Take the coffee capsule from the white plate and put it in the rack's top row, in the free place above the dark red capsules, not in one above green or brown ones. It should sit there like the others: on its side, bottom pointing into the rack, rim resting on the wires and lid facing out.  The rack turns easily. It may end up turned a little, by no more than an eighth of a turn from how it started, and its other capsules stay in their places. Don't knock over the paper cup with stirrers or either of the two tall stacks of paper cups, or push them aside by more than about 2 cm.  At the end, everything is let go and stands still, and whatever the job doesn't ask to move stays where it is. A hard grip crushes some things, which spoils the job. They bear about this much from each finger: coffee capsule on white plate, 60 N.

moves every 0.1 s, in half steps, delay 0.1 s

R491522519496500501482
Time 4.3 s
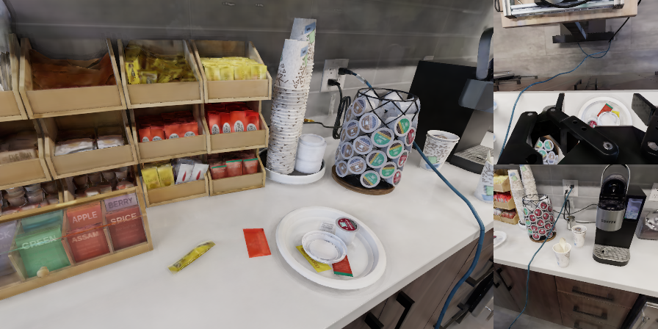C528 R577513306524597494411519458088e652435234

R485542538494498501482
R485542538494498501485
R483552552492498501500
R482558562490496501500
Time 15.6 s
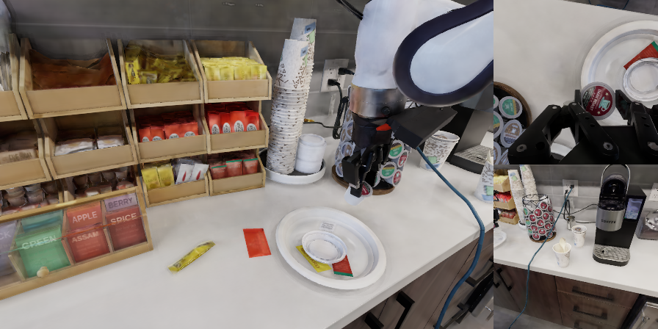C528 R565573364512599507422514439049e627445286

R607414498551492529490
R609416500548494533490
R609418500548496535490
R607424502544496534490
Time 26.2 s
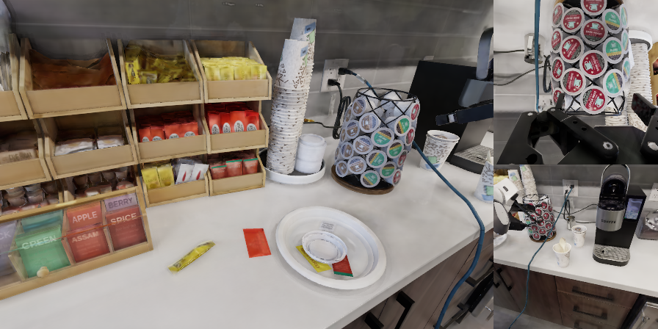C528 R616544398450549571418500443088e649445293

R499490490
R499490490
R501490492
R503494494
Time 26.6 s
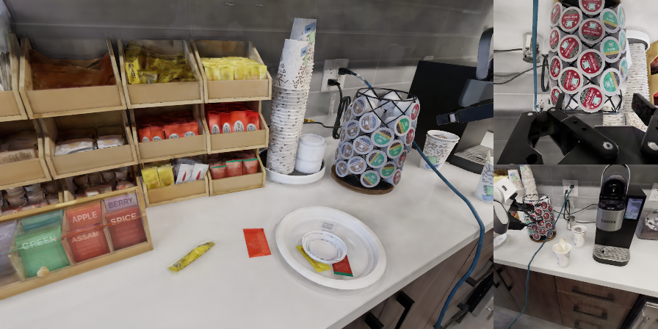C528 R616543397449549571419501442088e649445292

hold
hold
hold
R500504502
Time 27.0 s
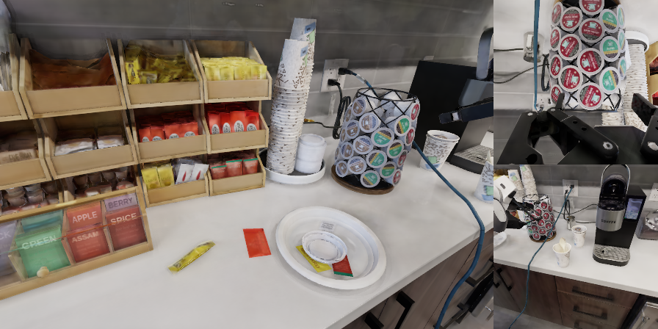C528 R616542396450550571419502442088e650444290

hold
hold
hold
hold
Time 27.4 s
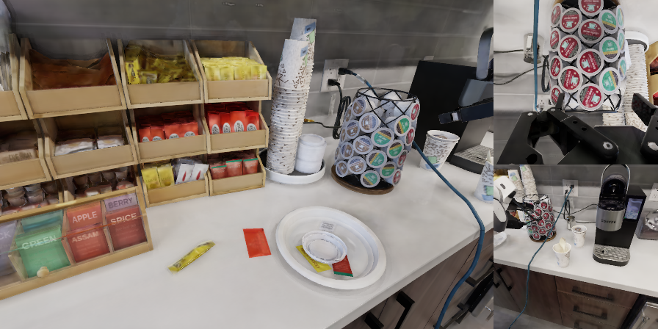C528 R616543396450550571419501442088e650444290

hold
hold
hold
hold
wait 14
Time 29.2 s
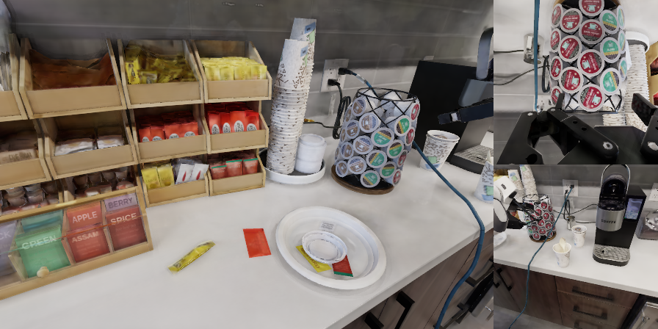C528 R616543396450551571419501442088e650444291

hold
hold
hold
hold
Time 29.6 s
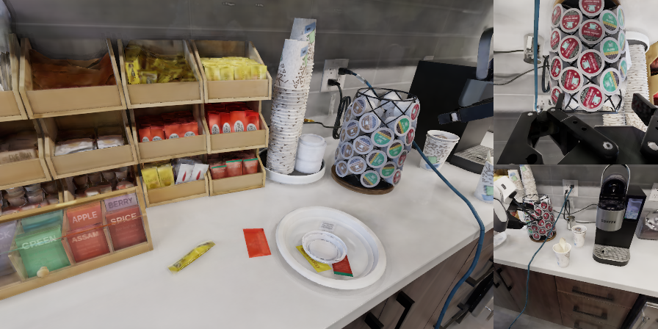C528 R616543396450551571419501442088e650444291

done
